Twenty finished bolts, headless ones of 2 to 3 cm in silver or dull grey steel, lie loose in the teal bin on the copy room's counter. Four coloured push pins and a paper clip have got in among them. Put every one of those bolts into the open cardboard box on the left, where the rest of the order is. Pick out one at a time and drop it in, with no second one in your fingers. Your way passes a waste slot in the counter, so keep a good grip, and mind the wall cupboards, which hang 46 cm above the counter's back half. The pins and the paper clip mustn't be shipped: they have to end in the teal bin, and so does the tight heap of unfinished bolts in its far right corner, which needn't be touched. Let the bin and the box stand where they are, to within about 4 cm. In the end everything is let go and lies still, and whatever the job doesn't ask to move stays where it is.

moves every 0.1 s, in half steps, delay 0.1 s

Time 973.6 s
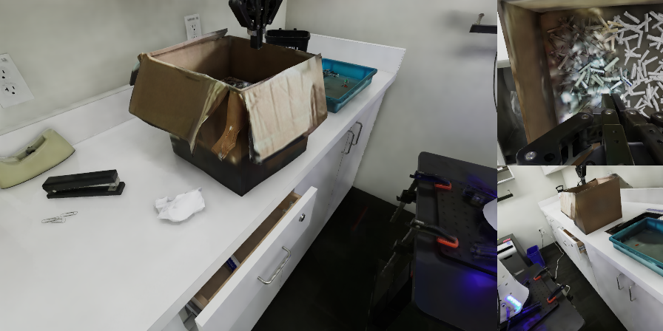C540 R503541398500600497427498432005e615474356

R491504505504504500495
R494502504
R497500503
hold
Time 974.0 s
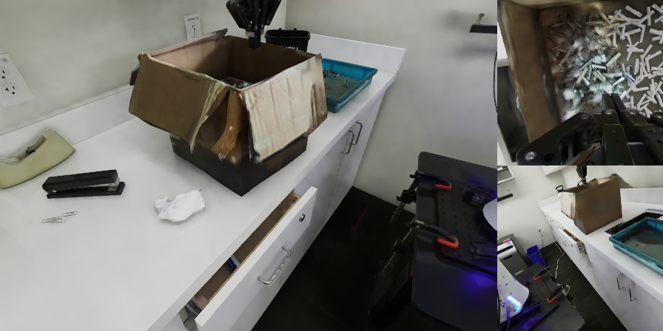C540 R502541398501600500425500434005e615475356

hold
hold
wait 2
R503500499500500500529
R503500499500500500529
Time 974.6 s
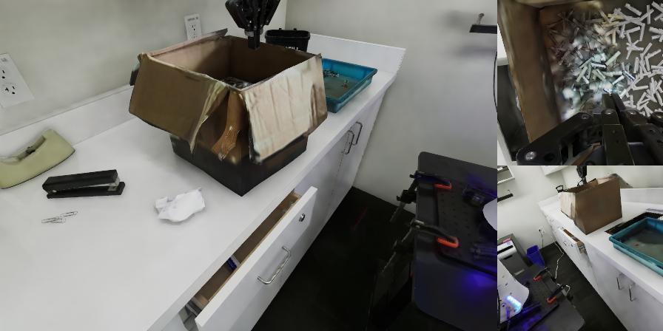C540 R502541398501600500425500434006e614475356

R513492510500496500527
R522484523500492500518
R552470555500488500509
R579460581500484500500
